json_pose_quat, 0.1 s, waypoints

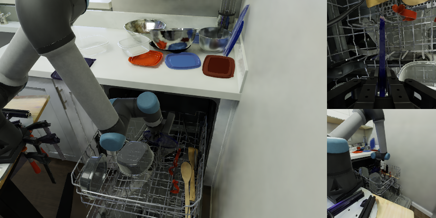R 577 144 -207, 12 33 -94, -37 -86 -35, 8. Camera 564 -537 521, 4 76 -65, 100 -6 -1
{"arm": {"position": [0.577, 0.144, -0.207], "rotation": [0.175, -0.965, 0.194, -0.028], "gripper": 0.008}}

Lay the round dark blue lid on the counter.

{"arm": {"position": [0.573, 0.135, -0.182], "rotation": [0.175, -0.965, 0.195, -0.028], "gripper": 0.000}}
